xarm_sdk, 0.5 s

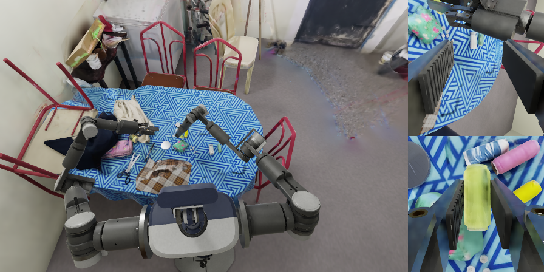R 615 79 76, 26 28 -92, 70 -72 -1, 23. L 527 195 289, 14 -76 -63, 1 -64 77, 42. Camera -100 -40 1322, 48 -3 -88, -9 -100 -2
right.set_servo_cartesian([615.1, 79.1, 76.2, -179.1, -22.6, 44.0])
right.set_gripper_position(256)
left.set_servo_cartesian([526.7, 194.6, 289.4, 129.4, -4.9, 6.8])
left.set_gripper_position(482)

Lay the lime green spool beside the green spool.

right.set_servo_cartesian([601.5, 28.2, 162.3, -179.5, -23.0, 29.9])
right.set_gripper_position(211)
left.set_servo_cartesian([525.9, 192.3, 288.3, 129.4, -4.8, 6.6])
left.set_gripper_position(502)
